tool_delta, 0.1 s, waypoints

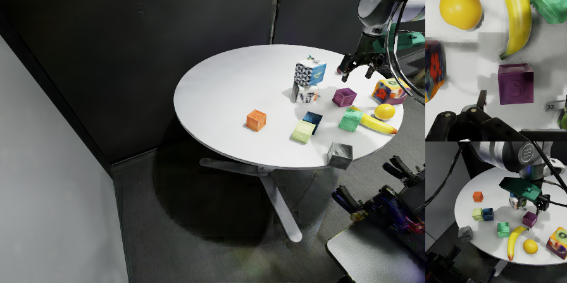R 494 426 696, 1 100 1, -99 1 -14, 88. Camera 542, -6 71 70, 100 8 0

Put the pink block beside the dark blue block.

R486497528499501491501
